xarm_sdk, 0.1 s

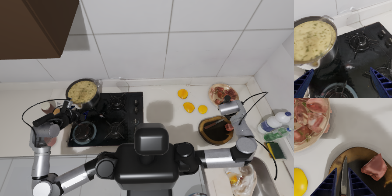R 333 -609 120, 25 -42 -88, -89 -46 -3, 22. L 346 423 282, 75 -29 -59, -37 -93 -2, 103. Camera -128 -6 1214, 50 -1 -86, -3 -100 -1
right.set_servo_cartesian([333.1, -609.1, 119.8, -177.9, -28.9, -63.7])
right.set_gripper_position(179)
left.set_servo_cartesian([345.5, 423.4, 281.9, -177.7, -53.7, -23.8])
left.set_gripper_position(850)

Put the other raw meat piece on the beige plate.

right.set_servo_cartesian([312.9, -609.9, 122.1, -177.7, -24.8, -78.8])
right.set_gripper_position(451)
